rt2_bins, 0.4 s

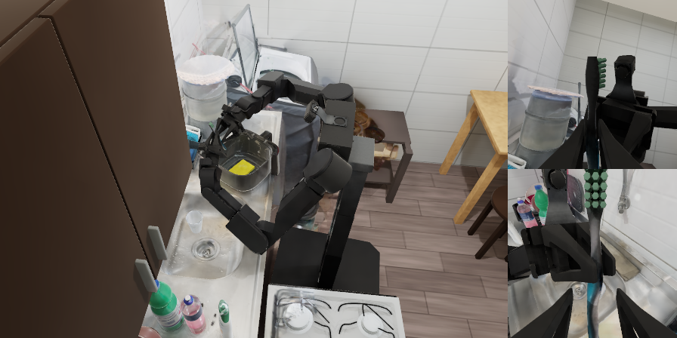R 553 52 467, 43 82 -38, 88 -47 0, 44. L 563 68 499, 11 -88 46, -98 -1 21, 14. Base. Camera 156 1113 1470, 16 -67 -73, -97 -24 0

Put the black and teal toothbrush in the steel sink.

0 124 107 127 124 133 122 108 126 150 129 130 129 129 255 128 128 128
